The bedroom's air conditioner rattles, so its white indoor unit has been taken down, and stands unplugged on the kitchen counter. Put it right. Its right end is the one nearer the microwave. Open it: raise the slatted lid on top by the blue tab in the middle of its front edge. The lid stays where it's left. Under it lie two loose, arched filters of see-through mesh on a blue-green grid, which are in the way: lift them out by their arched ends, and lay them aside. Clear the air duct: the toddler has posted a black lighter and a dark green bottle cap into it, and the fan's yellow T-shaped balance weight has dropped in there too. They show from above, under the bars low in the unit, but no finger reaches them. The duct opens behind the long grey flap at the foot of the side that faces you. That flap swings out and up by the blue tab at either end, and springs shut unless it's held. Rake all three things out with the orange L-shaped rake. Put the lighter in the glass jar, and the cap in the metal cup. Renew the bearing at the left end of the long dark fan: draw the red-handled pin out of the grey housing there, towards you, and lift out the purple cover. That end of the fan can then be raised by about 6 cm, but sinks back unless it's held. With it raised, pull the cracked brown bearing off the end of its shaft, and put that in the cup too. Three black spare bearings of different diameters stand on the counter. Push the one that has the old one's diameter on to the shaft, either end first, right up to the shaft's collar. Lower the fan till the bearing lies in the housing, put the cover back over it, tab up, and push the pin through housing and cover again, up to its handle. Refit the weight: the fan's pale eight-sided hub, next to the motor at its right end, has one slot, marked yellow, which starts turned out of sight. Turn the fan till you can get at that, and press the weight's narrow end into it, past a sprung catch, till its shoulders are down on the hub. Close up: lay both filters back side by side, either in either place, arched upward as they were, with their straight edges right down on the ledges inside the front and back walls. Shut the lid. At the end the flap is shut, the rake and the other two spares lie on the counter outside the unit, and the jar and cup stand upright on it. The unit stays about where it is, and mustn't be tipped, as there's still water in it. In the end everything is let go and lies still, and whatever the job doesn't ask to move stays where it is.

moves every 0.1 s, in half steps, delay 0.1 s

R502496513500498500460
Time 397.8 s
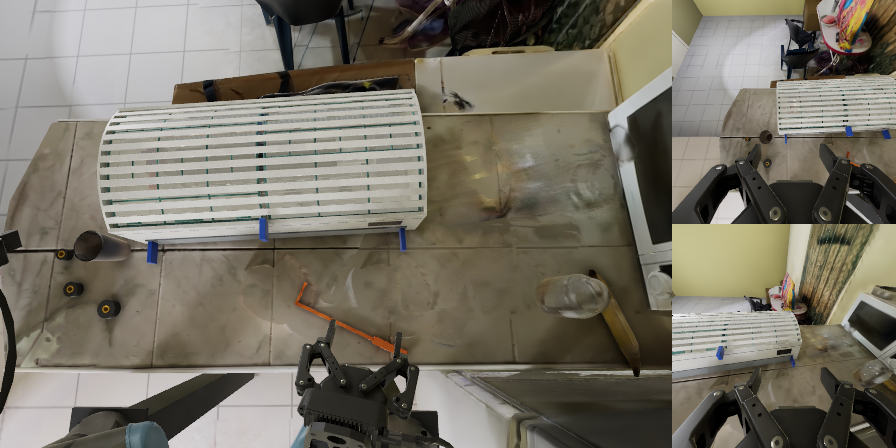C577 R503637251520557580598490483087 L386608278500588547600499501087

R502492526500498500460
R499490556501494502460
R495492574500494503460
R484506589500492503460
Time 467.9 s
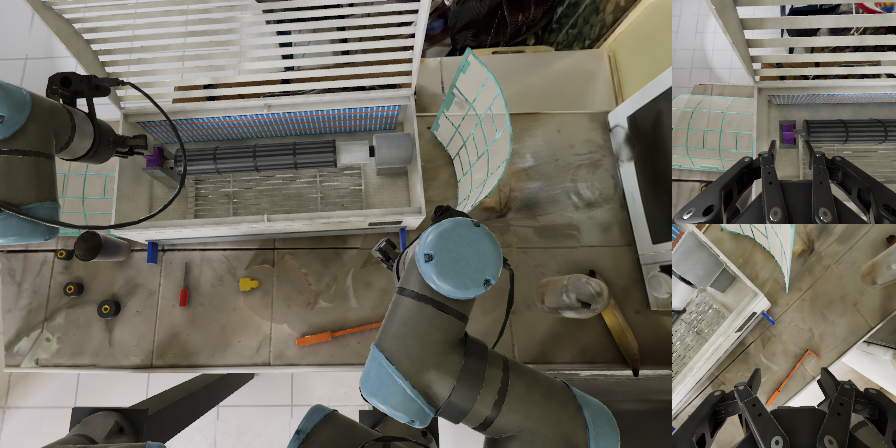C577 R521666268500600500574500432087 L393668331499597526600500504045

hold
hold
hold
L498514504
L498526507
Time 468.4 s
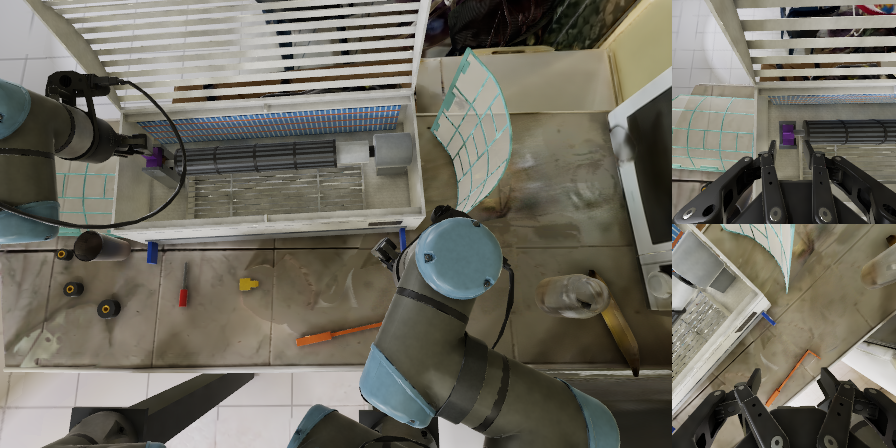C577 R521666268500600500574500432087 L393668331499597526600500504045

L498542511
L499550513
L498548511
L499540508
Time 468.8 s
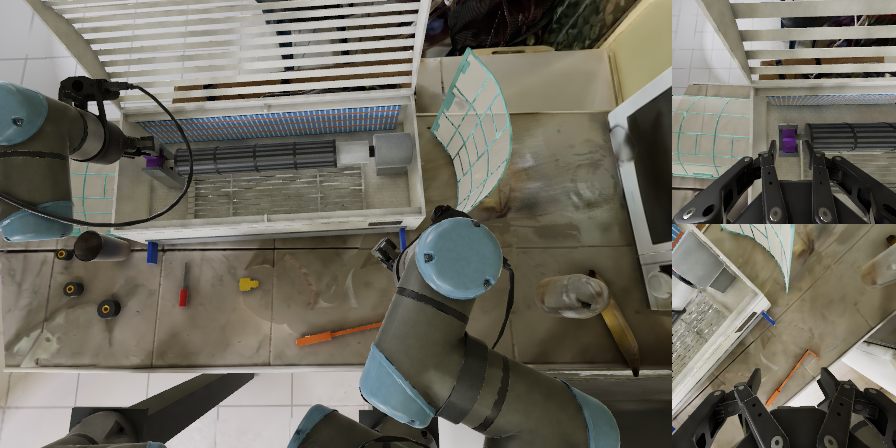C577 R521666268500600500574500432087 L392675333499597526600500504045

L500520503
L498510501
hold
L500500500
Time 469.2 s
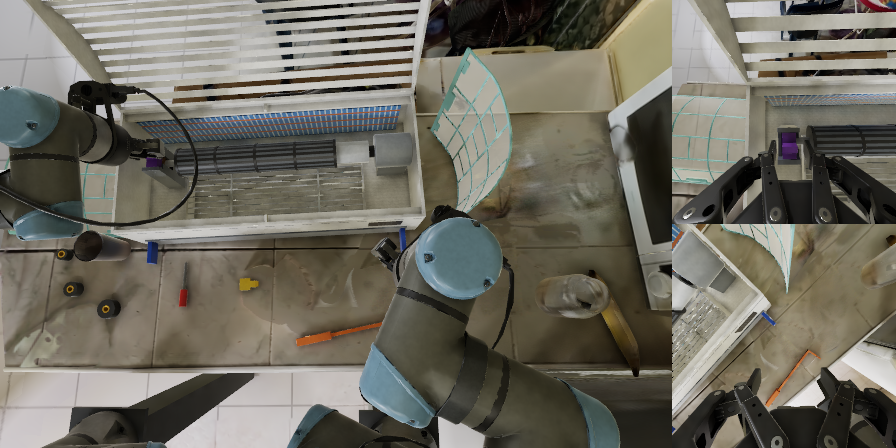C577 R521666268500600500574500432087 L392678334499597526600500504045

L500500500499500498460
L500500500499500498460
L500500500500500500460
L500500500500500500471
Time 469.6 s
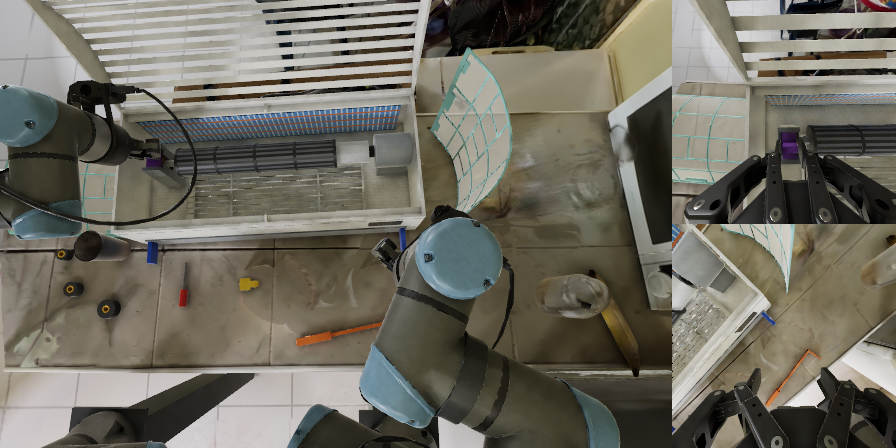C577 R521666268500600500574500432087 L392678334499597526600500504026

L500500500500500500477
L500502500500500500477
L500500500500500500477
hold
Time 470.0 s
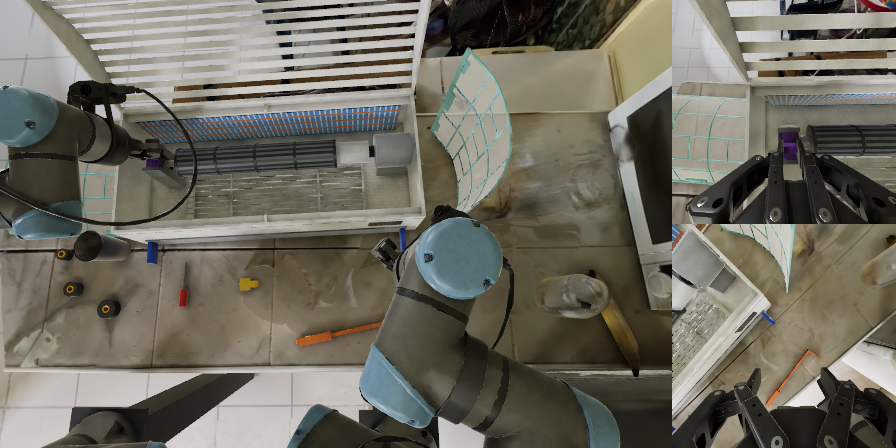C577 R521666268500600500574500432087 L392678334499597526600500504023

L500488500
L500478500
L500462500
L500456500
L507446482
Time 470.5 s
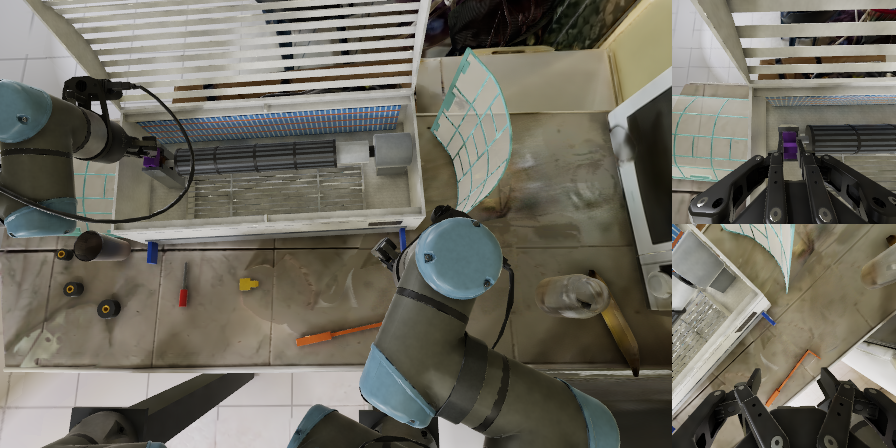C577 R521666268500600500574500432087 L392674334499597525600500504023

L514442462
L531446420
L543454389
L552474365
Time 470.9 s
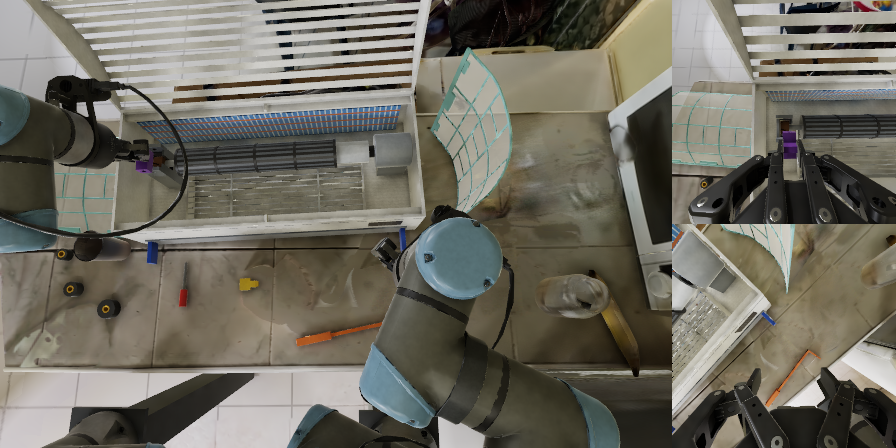C577 R521666268500600500574500432087 L396665325499597526600500504023

L552488362
R488502511498504501500 L553510359
R475504521498508501500 L554516361
R444506552496518505500 L554528364
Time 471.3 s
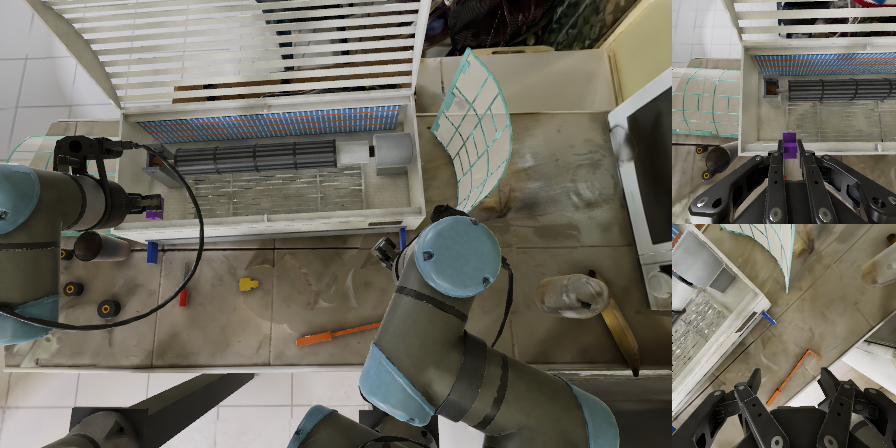C577 R520667269500600500573500431087 L405664300499597526600500504023

R420508574498524507500 L554536364
R397510596496530511500 L550552369
R390512601496532511500 L548564373
R387512606496534511500 L543586389
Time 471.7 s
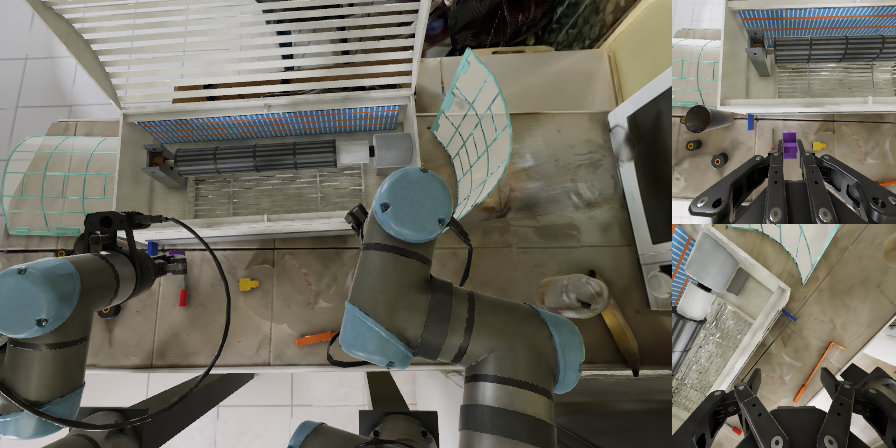C577 R506668282495600498561502421087 L415672275499597526600500504023

R387514603496534511500 L538600400
R387514603496534511500 L526608431
R387514603496534511500 L519608451
R387514606496534511500 L509588478
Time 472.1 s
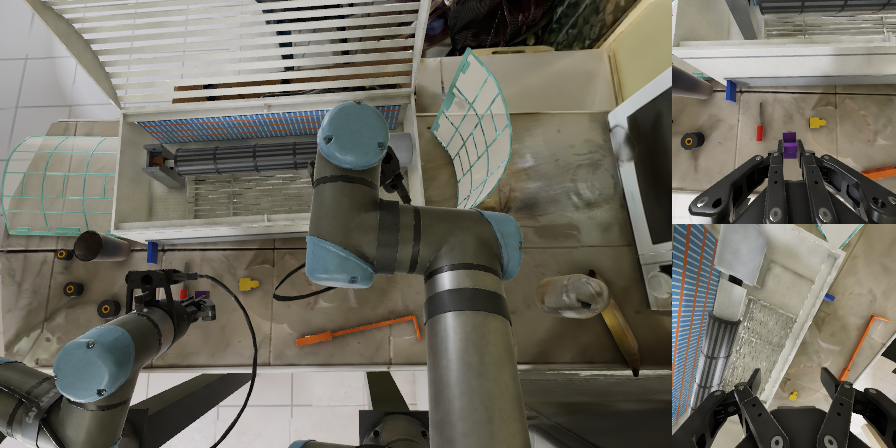C577 R485671301487599497542503409087 L421690259499597526600500504023

R386514604496534511500 L503568488
R386514604496534511500 L500544497
R386512604496534511500 L499538498
R397512596496530511500 L500520500
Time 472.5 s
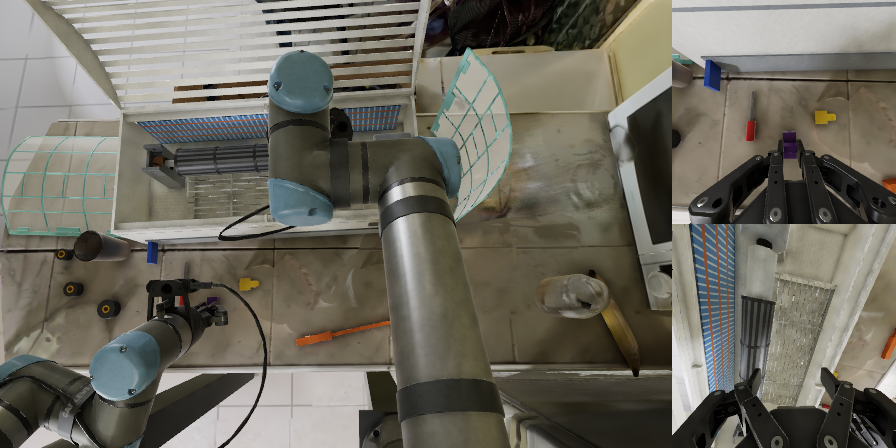C577 R465673320480598498521502402087 L422702257499597526600500504023

R407510586496528508500 L500510500
R434508559496520505500 L500500500500500500522
R455504540498514504500 L500500500500500500522
R482502516 L500500500500500500522
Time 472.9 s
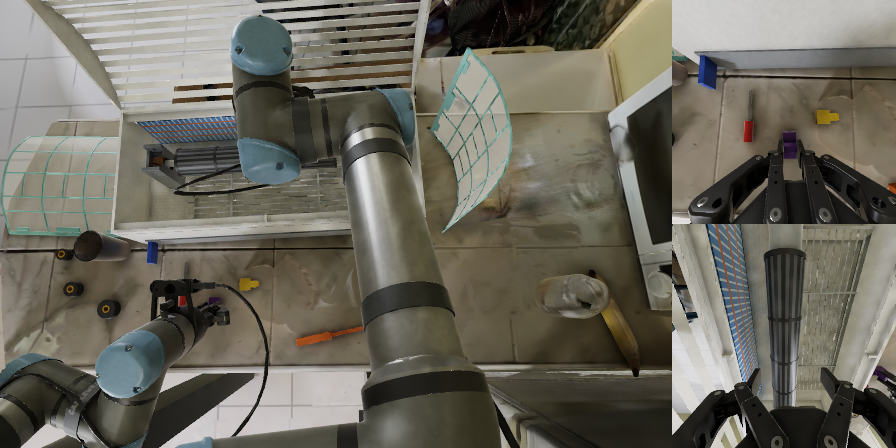C577 R450675334475597499505500400087 L422704257499597526600500504026

R490500507 L500500500500500500516
hold
hold
hold
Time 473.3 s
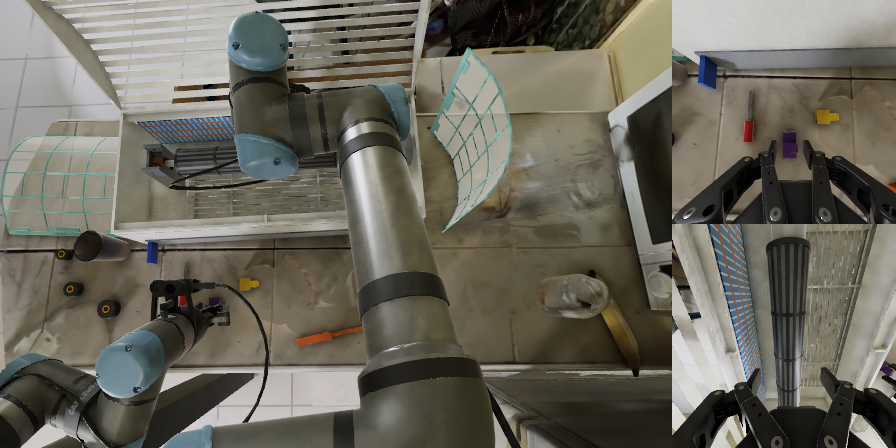C577 R448675336474597499504500400087 L422704257499597526600500504045

hold
R500514500
R500526500
R500550500
R497562500
R497572500
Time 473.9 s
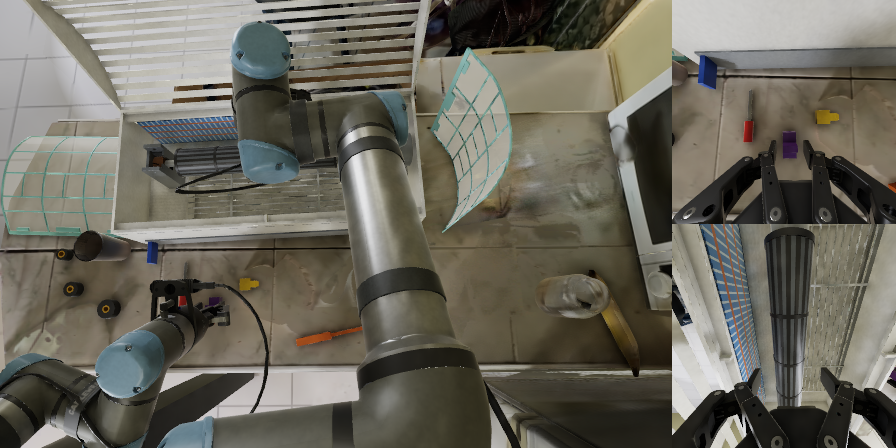C577 R448680336474597499504500400087 L422704257499597526600500504045

R499570498
R500558500
R500544500
R500522500
